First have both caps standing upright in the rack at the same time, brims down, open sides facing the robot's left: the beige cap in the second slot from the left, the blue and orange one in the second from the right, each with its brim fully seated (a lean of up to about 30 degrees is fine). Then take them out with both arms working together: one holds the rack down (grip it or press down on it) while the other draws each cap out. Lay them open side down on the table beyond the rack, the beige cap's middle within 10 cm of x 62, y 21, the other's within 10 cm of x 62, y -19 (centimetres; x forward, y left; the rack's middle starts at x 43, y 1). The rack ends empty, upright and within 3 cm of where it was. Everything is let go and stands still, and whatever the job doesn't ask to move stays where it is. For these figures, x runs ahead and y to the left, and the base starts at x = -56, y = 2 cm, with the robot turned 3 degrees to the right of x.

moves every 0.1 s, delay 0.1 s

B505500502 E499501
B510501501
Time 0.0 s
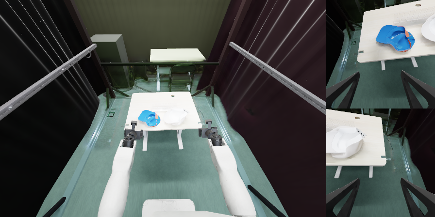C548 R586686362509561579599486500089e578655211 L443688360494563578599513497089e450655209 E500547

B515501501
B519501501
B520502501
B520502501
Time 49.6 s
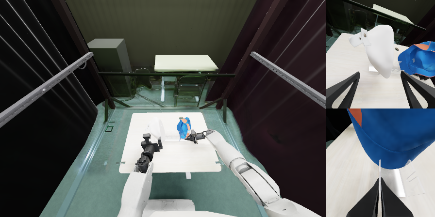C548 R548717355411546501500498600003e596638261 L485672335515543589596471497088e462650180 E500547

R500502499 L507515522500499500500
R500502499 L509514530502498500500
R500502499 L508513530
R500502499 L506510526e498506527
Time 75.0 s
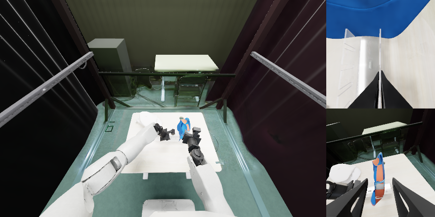C548 R546662346507534594598516487053e566652188 L515718355555583499498500400003e435633267 E500547

R499502500 L498504501
R499502500 L498503501
R499502500 L498503501
R500502499 L498503501
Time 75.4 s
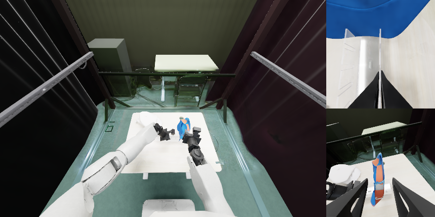C548 R546662346507534594598517487053e566652189 L515718355555583499498500400003e435633267 E500547

L499503501
L499503500
L499503500
L499502500
L500502500
R500505507500501501495 L500502500
R500509513500502501495 L500502500
R500512521500502501491 L499502500
R500510525501502501495 L499502500
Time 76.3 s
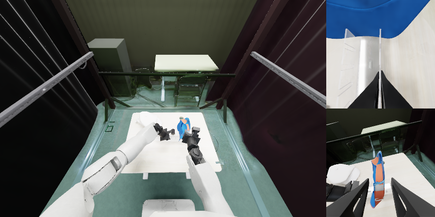C548 R546665349508534594597517485046e566652192 L515718356555583499498500400003e436634267 E500547

R502509526501501500492e504505526 L499503500
R503508524500501500495e508504525 L500502500
R504506519 L499502500
R503504515 L499503499
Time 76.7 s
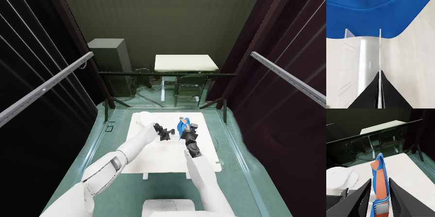C548 R546668358509534594597518484038e566654200 L515718356555583499498500400003e436633267 E500547

R501502508500500500462 L499502500
R500502503500500500462 L500502500
R500501501500500500476 L500502499
R500501500500500500480 L500502499
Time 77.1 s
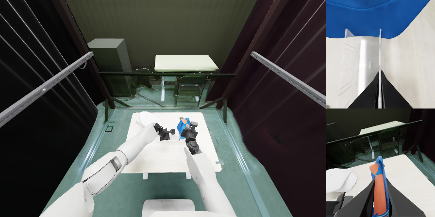C548 R547668360510534594597517484020e566654203 L515718356555583499498500400003e436634267 E500547

R500501500500500500480 L500502499
R500501500500500500480 L500502499
L500502499
L500502499
L500502499
L500502499
L500502499
L500502499
L500502499
L500502499
R497500500500500499490 L500502499
R495498500500500497490 L500502499
R495496500500500497490 L499502499
R495494500500500497490 L499502499
R497496501e508501504 L500502499
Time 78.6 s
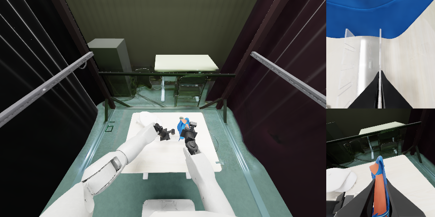C548 R546668360511534593597515483020e567654203 L515718356555583499498500400003e436634267 E500547

R498494501e509501504
R500492502 L500502499
R500491502 L499502499
R499491502 L499502499
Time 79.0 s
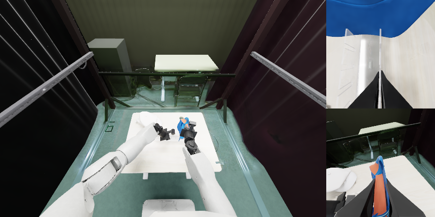C548 R545666360511534593598514483020e568654204 L515718356555583499498500400003e436634267 E500547

R500491502 L499502499
R500492501 L500502499
R499492501 L500502499
R499491501 L500502499
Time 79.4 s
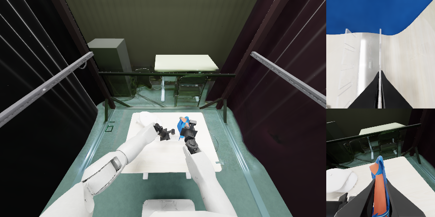C548 R545663360511534594598513484020e568654204 L515718356555583499498500400003e436634267 E500547

R500492501 L499502499
R500491501 L499502499
R500491501e506501503 L499502499
R499491501e506501503 L500502499
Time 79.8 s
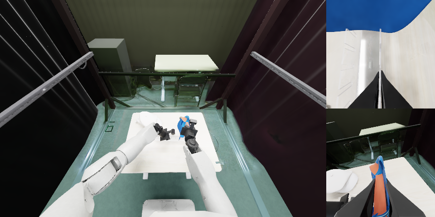C548 R545661360512534593598514483020e568654205 L515718356555583499498500400003e436634267 E500547

R499490502 L500502499
R500490501 L499502499
R500493500 L499502499
R500492500 L499502499
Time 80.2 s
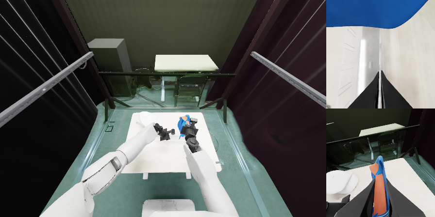C548 R545658360511533594598514483020e569654205 L515718356555583499498501400003e436634267 E500547

R500492501 L500502499
R500494501 L500502499
R500496501 L500502499
L499502499
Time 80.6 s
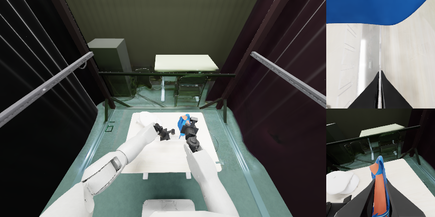C548 R545656360511533594598514484020e569654205 L515718356555583499498501400003e436634267 E500547

L499502499
L499502499
L500502499
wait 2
L499502499
L499502499
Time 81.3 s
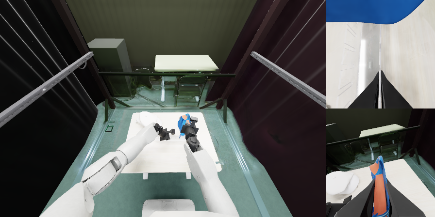C548 R545656360511533594598514483020e570654206 L515718356555583499498501400003e436634267 E500547

L499502499
R502496502500499499490 L499502499
R504490503501498498490
R507490509505492490490 L500502499
R509495514508486482490 L500502499
R512504515508485479490 L500502499500500501514
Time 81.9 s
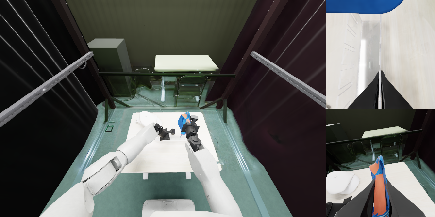C548 R545652362506530595599508491020e575654208 L515718356555583499498501400003e436634267 E500547

R514510513507488480490 L499502499500500501506
R512512513508487479490 L499502499
R507511510506489484490 L503497499
R507512511507487482490 L502496502500500498517
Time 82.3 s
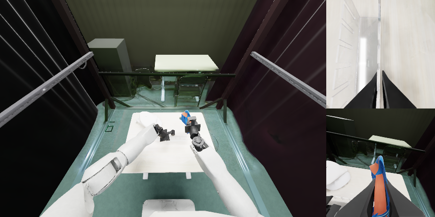C548 R547656367493519598597479511020e596651214 L514720355553585500499501400009e436634266 E500547

R509508510506490486490 L502497501499500499517
R510511513508485480490 L501498501500500499511
R514516517510482474490 L501498502500500500514
R512520520512477468490 L500500501500500500513
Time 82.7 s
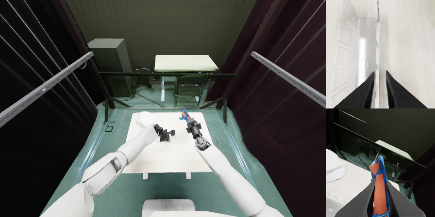C548 R547660370476511596584453526020e609645222 L515720355554584499498500400029e436634266 E500547

R522527524513479468490 L500500501500500500508
R525529527513479469490
R523540527512479469490 L500500501
R520544526512479471490 L500499500
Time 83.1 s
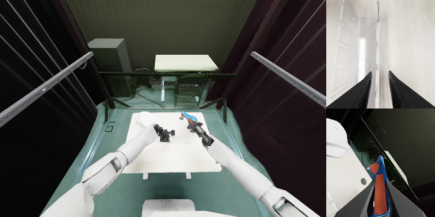C548 R553674378451511587544417535020e621637235 L515720355554584499498500400036e435634266 E500547

R515528519507488482490 L499499501
R516526520507489483490 L494491501
R508515514507491488490 L494492501
R511531516506488483490 L489487501
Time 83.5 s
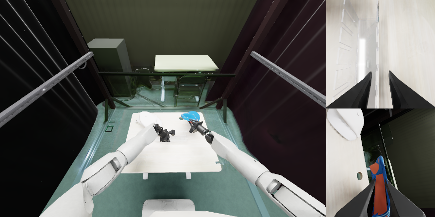C548 R557687384439517578514406531020e621633247 L514717355554584499498500400036e434633266 E500547

R509519514506491488490 L491493500
R509530516505489484490 L487483498
R510532519508487483490 L481475497
R508538515505490486490 L478468487
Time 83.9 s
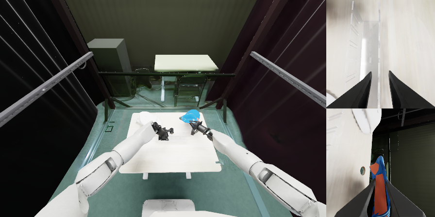C548 R561699388431524569489403522020e616631257 L511710354554584498498500400036e427632264 E500547

R504528512502496494490 L472472480
R498514507 L474478471
R496512500 L477485463
R498505500 L483491469
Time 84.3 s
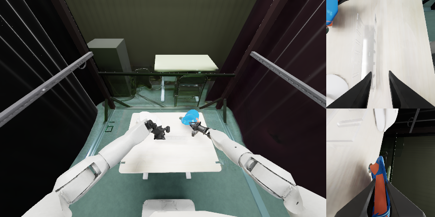C548 R562706391430526567482404520020e609630265 L503698349554584500499501400036e415630259 E500547

R500504499 L488493477
R502501500 L493497490
L498499496
R502502500
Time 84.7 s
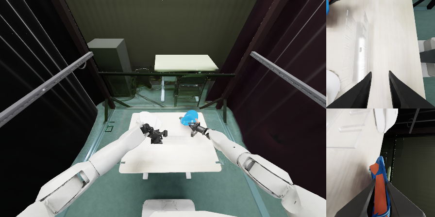C548 R561708391430526566483404520020e607630266 L499696340554584499498500400036e408629253 E500547

R502502500
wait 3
R500501500500500500514
hold
hold
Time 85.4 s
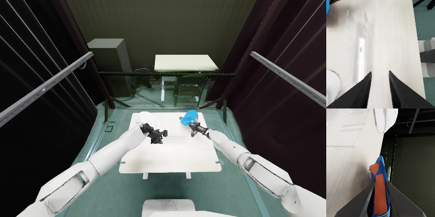C548 R561708391430526566483404520030e607630266 L499696340554584499498500400036e408629253 E500547

R499501500500500500489
R500501500500500500487
R500501500500500500492
hold
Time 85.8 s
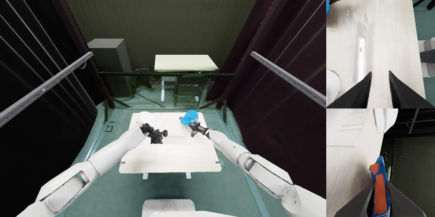C548 R561707391430526566483403520021e607630266 L499696340554584499498500400036e408629253 E500547

hold
hold
R500501500500500500519
R500501500500500500519
R500501500500500500512
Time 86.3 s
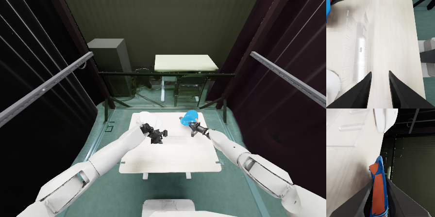C548 R561707391430526566483404520038e607630266 L499696340554584499498500400036e408629253 E500547

hold
hold
hold
R500502500500500500515
